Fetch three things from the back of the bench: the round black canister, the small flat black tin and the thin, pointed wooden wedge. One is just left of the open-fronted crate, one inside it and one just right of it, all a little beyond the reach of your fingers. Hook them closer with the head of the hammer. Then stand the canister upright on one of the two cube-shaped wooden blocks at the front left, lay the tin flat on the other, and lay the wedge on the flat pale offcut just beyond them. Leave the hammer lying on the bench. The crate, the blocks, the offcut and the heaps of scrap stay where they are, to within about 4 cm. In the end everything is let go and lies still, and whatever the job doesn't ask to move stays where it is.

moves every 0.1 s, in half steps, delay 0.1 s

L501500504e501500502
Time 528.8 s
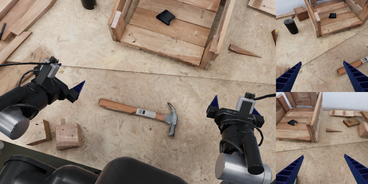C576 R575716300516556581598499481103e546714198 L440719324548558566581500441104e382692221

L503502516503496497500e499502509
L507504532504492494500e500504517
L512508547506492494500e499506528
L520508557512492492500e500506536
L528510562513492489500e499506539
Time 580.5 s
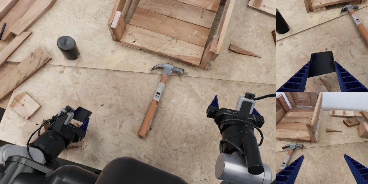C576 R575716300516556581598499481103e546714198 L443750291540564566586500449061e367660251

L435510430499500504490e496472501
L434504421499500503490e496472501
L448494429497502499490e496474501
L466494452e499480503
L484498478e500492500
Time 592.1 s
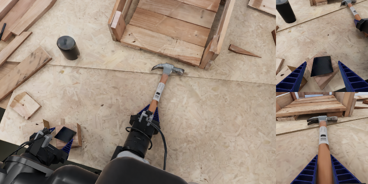C576 R513775306534538586593500464032e537711217 L429747274540564566586500449079e366650253

R501486497
R500474500
R499466503
R500454506
R503444509e524494513
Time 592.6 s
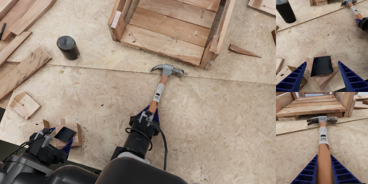C576 R513771304533540585593499464032e539711216 L429747274540564566586500449079e366650253

R504460511e516494516
R498476511
R495490504
R498488505
R498490507
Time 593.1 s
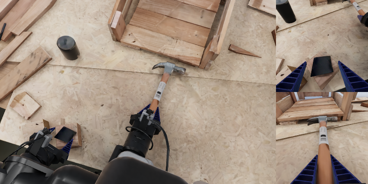C576 R513767305534540585593500463032e542711218 L429747274540564566586500449079e366650253

R500490506
R500490506
R499494503
hold
hold
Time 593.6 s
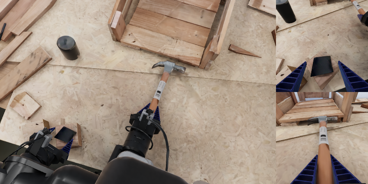C576 R513766305534539586593500463032e543710217 L429747274540564566586500449079e366650253

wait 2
R523502494498504501490e512502492
R584506473495516504490e544504470
R662506448493532505490e581502440
R710490427493540505490e602494417
R707468419497538503490e604482410
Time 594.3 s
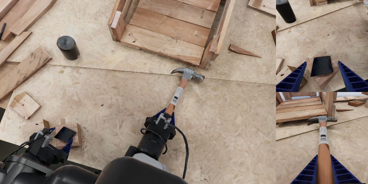C576 R535766298544542579587500451032e552710210 L429747274540564566586500449079e366650253

R672454429500532500490e585474422
R609462453502520499490e552478448
R543482483503508501490e521490476
R508496497
R504498501
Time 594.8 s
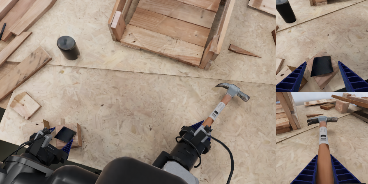C576 R564759285558542570577499436032e568706196 L429747274540564566586500449079e366650253

R505498502
R507498502
R504500501
hold
hold
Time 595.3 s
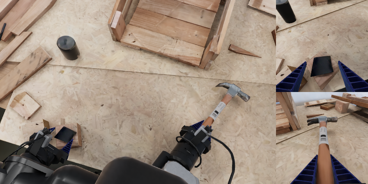C576 R564759286558542570577500436032e568706196 L429747274540564566586500449079e366650253

R505502509e501500504
R512508534499496496490e502498516
R524516568498490494490e502496535
R538518597497486492490e504494547
R557518614497488491490e502490559
R566514623498488494490e500486568
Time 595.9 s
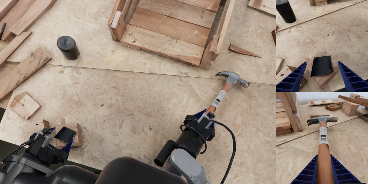C576 R570763301554541573582495443032e569705203 L429747274540564566586500449079e366650253

R573508625497490497490e500482572
R578500619498492501490e498478573
R573492610501494504490e497476569
R565486594502496506490e496476561
R552484575503496508490e494478551
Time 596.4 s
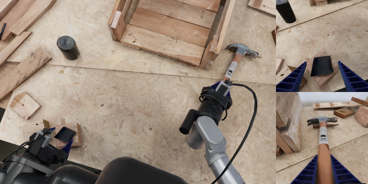C576 R587764330547543577587495450032e569701219 L429747274540564566586500449079e366650253

R538484554503498508490e496482537
R524488532e498488524
R507494514e500494511
R498498507
R497498503
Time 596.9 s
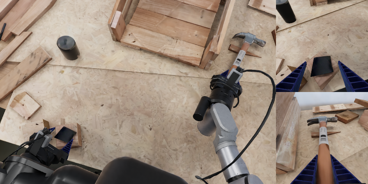C576 R594762339544544578587499451032e568698227 L429747274540564566586500449079e366650253

R495498504
R495498504
R495498504
R496500501
hold
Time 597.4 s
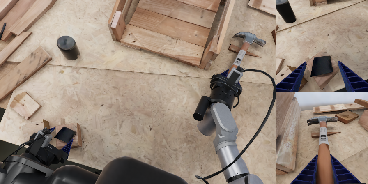C576 R594762340544544578587499451032e567698227 L429747274540564566586500449079e366650253

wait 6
R502530506499500503490
R502560512495500504490
R504546505494500502490
R504520486
R497516473
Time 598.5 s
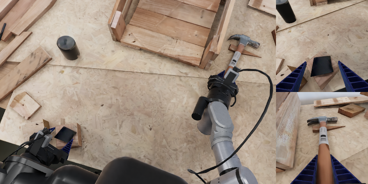C576 R593770341542546578588500452032e562698231 L429747274540564566586500449079e366650253

R481516452
R473510435500500500490
R473508440
R469508443
R467506437
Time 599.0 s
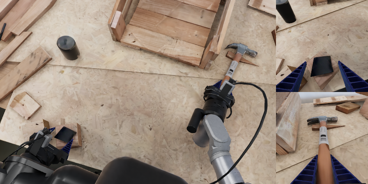C576 R588771330543545579588500452032e566702219 L429747274540564566586500449079e366650253

R471508442498498501490
R469508443
R467510435500500500490
R471512442
R471512442500500500490
